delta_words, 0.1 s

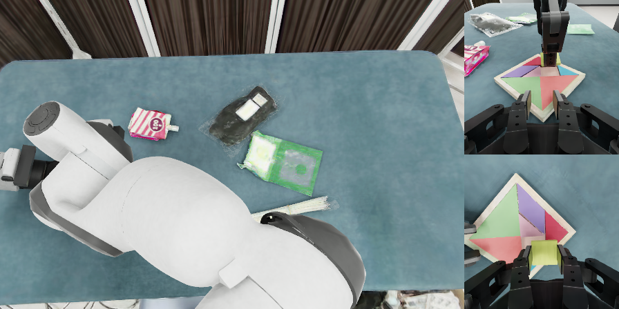R -269 788 237, 13 99 -4, 99 -13 5, 31. L -371 806 250, 90 45 0, 0 0 -100, 29. Camera 833, 0 93 37, 100 0 0

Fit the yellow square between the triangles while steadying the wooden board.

R left 10 down 5 near 1 tipnear 5 ccw 1 tipright 1 close 31 L left 2 down 12 near 2 ccw 1 tipleft 1
